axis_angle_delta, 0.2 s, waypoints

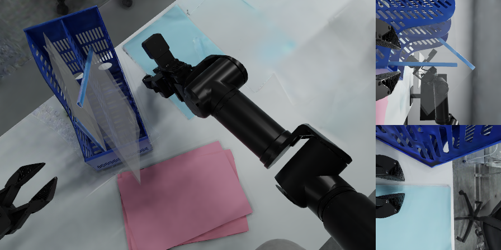R 671 -50 25, 60 22 -77, 34 -94 0, 22. L 457 262 168, 36 -92 17, -93 -37 0, 40. Camera 198 23 1006, 28 -11 -95, -36 -93 0

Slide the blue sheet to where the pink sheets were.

right position: -0.6 -1.0 3.9; rotation: 0.37 -0.91 -0.21 0.6; gripper: 2.2
left position: 0.0 0.0 0.0; rotation: 0.69 0.51 -0.50 0.1; gripper: 4.0
